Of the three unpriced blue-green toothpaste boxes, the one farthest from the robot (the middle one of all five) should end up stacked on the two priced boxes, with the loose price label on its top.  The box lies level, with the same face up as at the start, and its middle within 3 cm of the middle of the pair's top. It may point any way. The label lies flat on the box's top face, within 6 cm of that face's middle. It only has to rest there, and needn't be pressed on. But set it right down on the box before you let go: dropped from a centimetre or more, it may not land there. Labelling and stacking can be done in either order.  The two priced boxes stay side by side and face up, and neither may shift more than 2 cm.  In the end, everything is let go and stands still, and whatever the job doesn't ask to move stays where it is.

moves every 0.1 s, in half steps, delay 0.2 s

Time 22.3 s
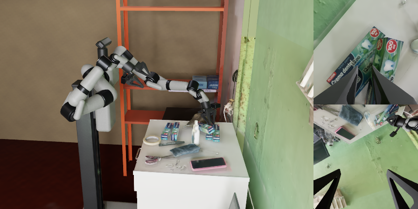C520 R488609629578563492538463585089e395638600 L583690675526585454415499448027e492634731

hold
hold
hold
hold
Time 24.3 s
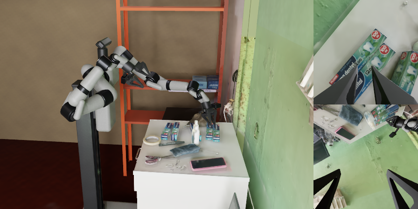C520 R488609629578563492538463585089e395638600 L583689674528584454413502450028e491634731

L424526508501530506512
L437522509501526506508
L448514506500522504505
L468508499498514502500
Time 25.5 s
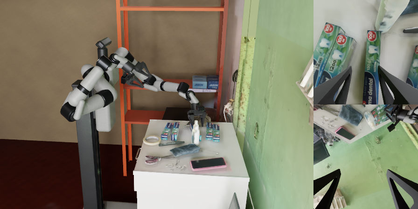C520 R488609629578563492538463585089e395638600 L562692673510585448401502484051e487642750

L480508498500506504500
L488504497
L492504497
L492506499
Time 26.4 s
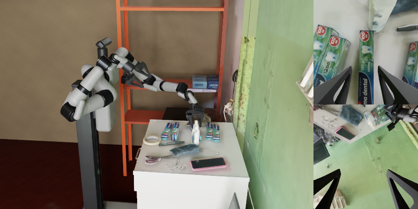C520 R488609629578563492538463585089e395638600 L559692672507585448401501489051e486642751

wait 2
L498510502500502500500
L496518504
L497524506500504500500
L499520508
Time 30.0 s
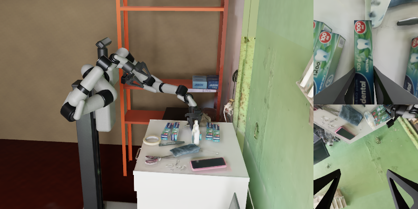C520 R488609629578563492538463585089e395638600 L557697673505585447400500491031e485643752

L478500498499500530490
L480498498498498534490
L481492492496498535490
L481496492495500531490
L483498494497500526490
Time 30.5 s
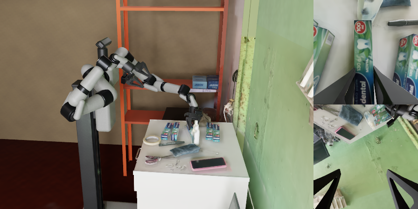C520 R488609629578563492538463585089e395638600 L552698674485583446403477491030e487640749

L491504495498500514490
L500508496
L502506498498498500514
L502504498
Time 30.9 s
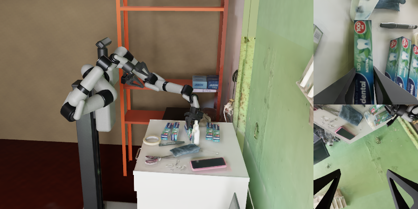C520 R488609629578563492538463585089e395638600 L550698673476580446406466491030e489638745

L510502501500500496507
L516504502501500492500
L522502502501500486506
L529502505502498480507
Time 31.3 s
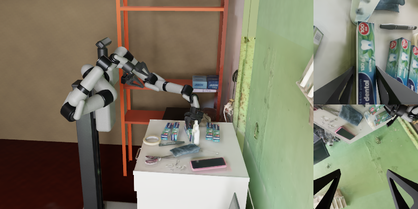C520 R488609629578563492538463585089e395638600 L550698673476580445406466492041e489638745

L531498505504498477511
L529500507504498477508
L527504507504498477509
L523504508502500478505
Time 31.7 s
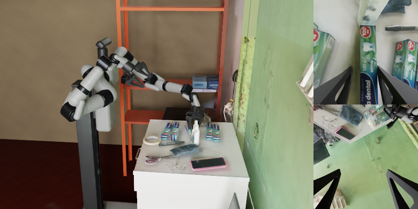C520 R488609629578563492538463585089e395638600 L555696672486582445403478492049e489639746

L521506508502500480500
L517508510504498483500
L503506508504498483500
L490500503502500484500
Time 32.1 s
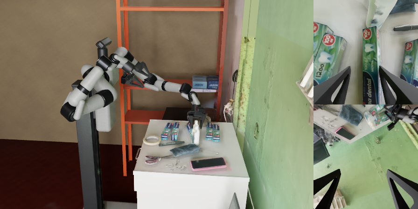C520 R488609629578563492538463585089e395638600 L559694673497584446401491491055e488640749

L484498504503500492500
L485500508
L490502505
L498504504
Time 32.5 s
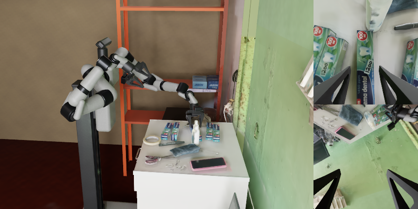C520 R488609629578563492538463585089e395638600 L558693673504585447400499492055e486641752

L501510506
L500510504
L500508502
L500508502
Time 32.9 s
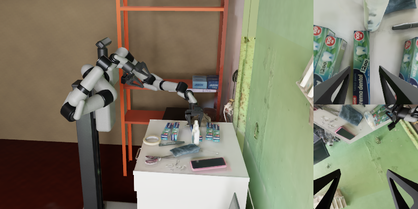C520 R488609629578563492538463585089e395638600 L557692673504585447400499492055e486641753

L500508502
L500506502
hold
hold
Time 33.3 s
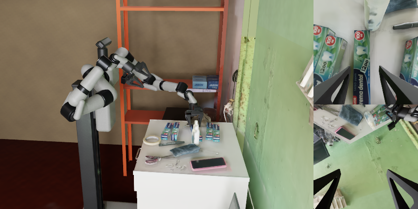C520 R488609629578563492538463585089e395638600 L557692673504585447400500491055e486642753

hold
L506514499492500499500
L510526499486502498500
L506528501486500499500
L504520504
L504512500
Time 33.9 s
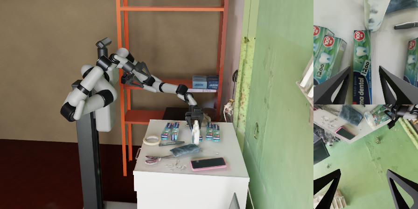C520 R488609629578563492538463585089e395638600 L557696673505582443400500492055e485644753

L506508499
L506502499
L506504497
L506506497
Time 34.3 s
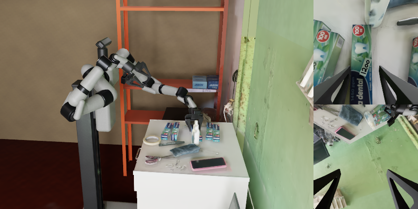C520 R488609629578563492538463585089e395638600 L557700673504581442400499492055e484646753

L506510499
L506508499
L506502499
L506496499
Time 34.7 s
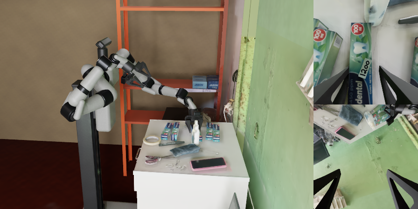C520 R488609629578563492538463585089e395638600 L557702673504581441400499492055e484647753

L508494499500502498472
L506494499500502498472
L506494499500500498483
L504494500
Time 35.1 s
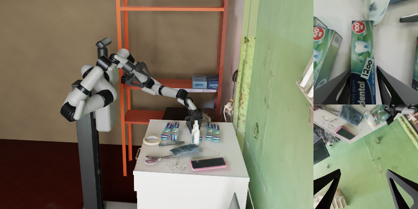C520 R488609629578563492538463585089e395638600 L557703673504581442400499492039e483647752

L504496502
L504494500
L502496500500500500506
hold
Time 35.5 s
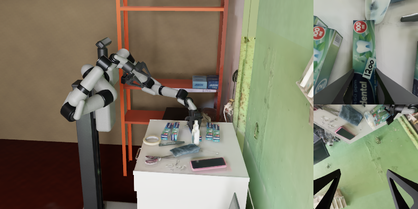C520 R488609629578563492538463585089e395638600 L558703673504581442400499492033e484647752

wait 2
L500486498
L500474498
L500452498
L500438498
L508432501500496500500
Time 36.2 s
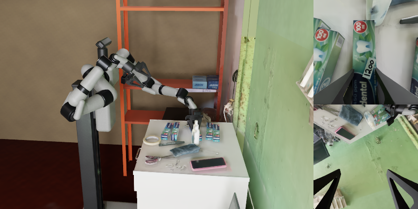C520 R488609629578563492538463585089e395638600 L558700673505581442400500492033e484646752

L516434502500492500500
L542458502498482500500
L562482501498472500500
L542500498500478500500
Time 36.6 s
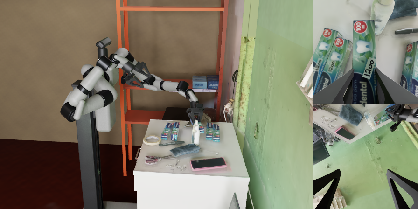C520 R488609629578563492538463585089e395638600 L561688674508581442401500487033e486642753

L540502496500478500500
L556498498500470500500
L546500501500476500500
L534496494500482498500
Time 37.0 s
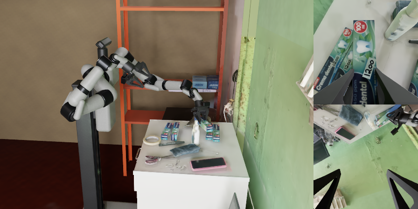C520 R488609629578563492538463585089e395638600 L571687674517581444405499470033e488641746

L536496494500482498500
L538498500502480498500
L530498497502484500500
L518496496500490500500
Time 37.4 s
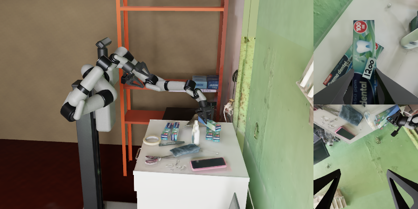C520 R488609629578563492538463585089e395638600 L579687675525581447410499456033e490639739

L514498497500494498500
L512506501
L512512501502494498500
L512512499
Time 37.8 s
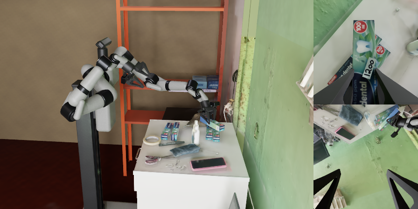C520 R488609629578563492538463585089e395638600 L583687674528581448413499450033e491637734

L512508497500496498500
L512506495
L510500499
L506496497
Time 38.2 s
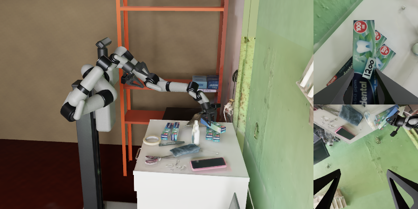C520 R488609629578563492538463585089e395638600 L584691675529581450415498448033e491636732

L504494498
L504494498
L504494498
L504494498
L502496498
L502496498
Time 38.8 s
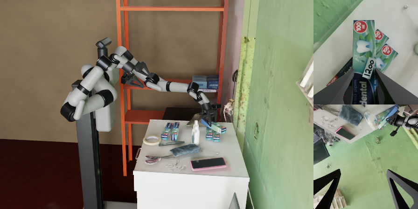C520 R488609629578563492538463585089e395638600 L585691675530581450415499447033e491635731

hold
hold
hold
hold
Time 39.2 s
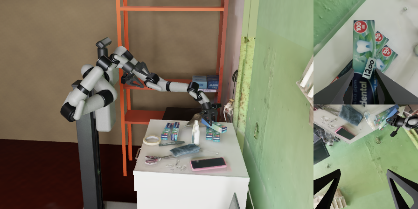C520 R488609629578563492538463585089e395638600 L586690675531581450415499447033e491636731

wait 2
L496506502
L492508505
L490510505
L491514507
L491516507
L490514503
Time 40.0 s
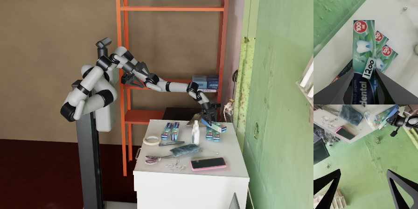C520 R488609629578563492538463585089e395638600 L585691675531580450415500448033e491637732

L494510501
L496508498
L496508498
L496512500
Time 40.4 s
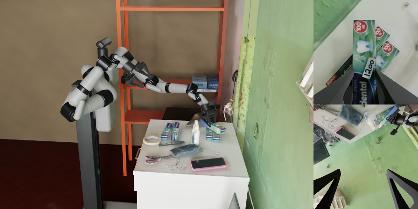C520 R488609629578563492538463585089e395638600 L584693676531581450415500447033e490639733

L498512500
L498512500
L498510496
L498508496
L498508496
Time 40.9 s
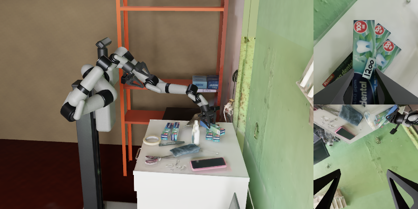C520 R488609629578563492538463585089e395638600 L584695676531581450415500448033e490639733

L498510500
L498510500
L498510500
L498512500
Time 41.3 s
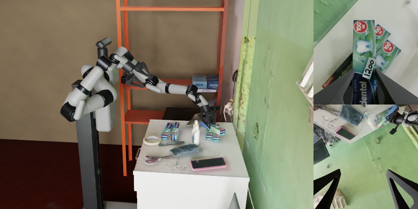C520 R488609629578563492538463585089e395638600 L584695676531581450415500448033e490639733

L498516500
L496516502
L494516503
L494516505
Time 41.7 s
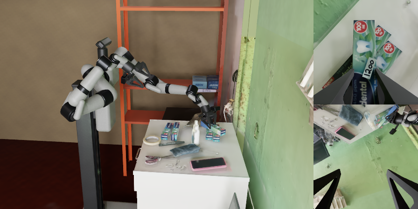C520 R488609629578563492538463585089e395638600 L585695675532580449415501448033e490639732

L494516505
L494516505
L494514503
L494514505
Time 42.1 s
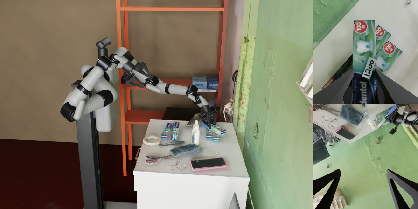C520 R488609629578563492538463585089e395638600 L585695675532580449415501448033e490639732

L494512505
L494512503
L500500500500500500500
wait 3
L500500500500500500533
L500500500500500500533
L500498500500500500524
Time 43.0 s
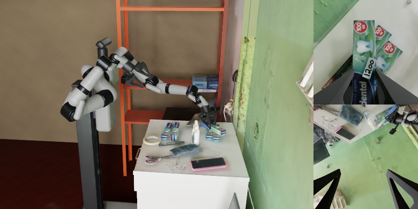C520 R488609629578563492538463585089e395638600 L585695675532580449415501448038e490639732

L502494500500500500506
L502494498
L502494498
hold
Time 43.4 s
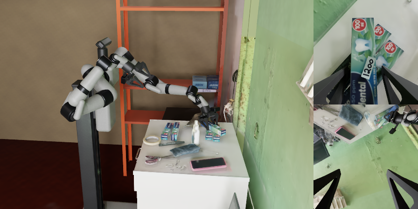C520 R488609629578563492538463585089e395638600 L584696675531580450415500448064e490639733

L497484508
L492472517
L481452528
L471442533
L462436540
L458432541
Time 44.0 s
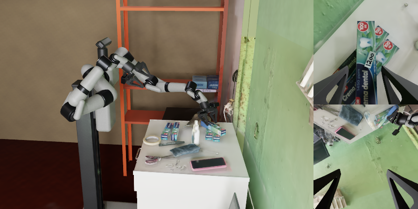C520 R488609629578563492538463585089e395638600 L583688679532580450415501447065e489640739

L451430535
L449430534
L466460518
L485490506
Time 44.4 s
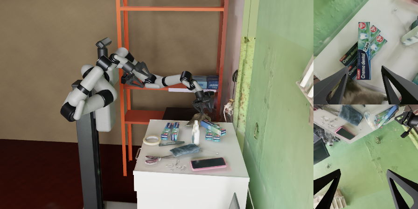C520 R488609629578563492538463585089e395638600 L575673687533580450416501446065e487641751

L494504497
L493502493
L493502493
L493502493
L493502495
L496502496
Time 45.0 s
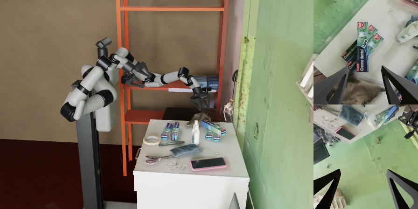C520 R488609629578563492538463585089e395638600 L573670689533580450415502447065e487640755

L498502496
hold
hold
hold
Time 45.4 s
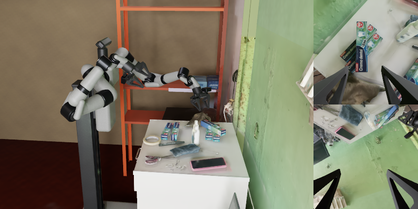C520 R488609629578563492538463585089e395638600 L572670689532580450415501447065e487641755

hold
hold
hold
hold
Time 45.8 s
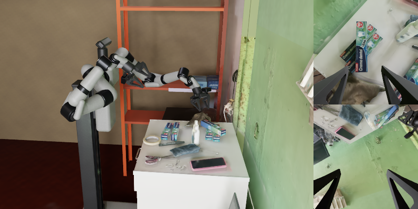C520 R488609629578563492538463585089e395638600 L572670689532581450415501447065e487641755

hold
hold
hold
hold
